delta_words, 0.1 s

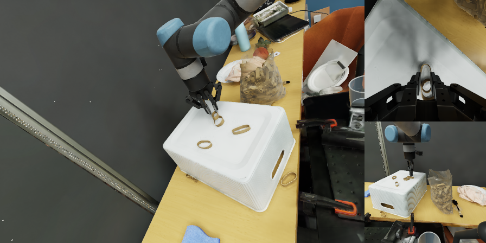R -87 379 509, 0 100 0, 100 0 -2, 17. Camera 577, -31 57 76, 88 48 0

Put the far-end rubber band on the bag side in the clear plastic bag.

R right 0 tipaway 0 open 17
